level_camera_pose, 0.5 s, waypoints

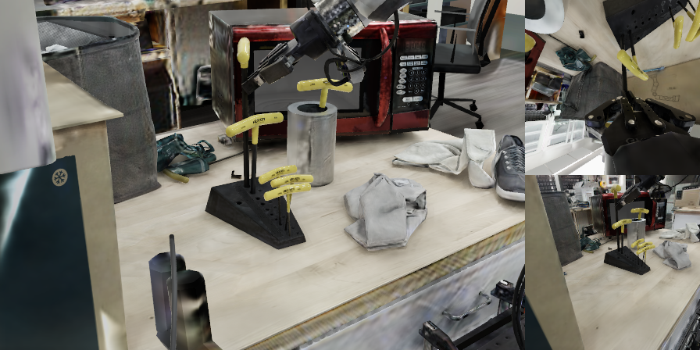R -22 293 1075, -78 62 -2, 2 -1 -100, 12. Camera 533, 0 40 92, 100 0 0
R494573519422562498502499400012

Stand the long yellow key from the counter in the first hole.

R494577519422563498502499400000
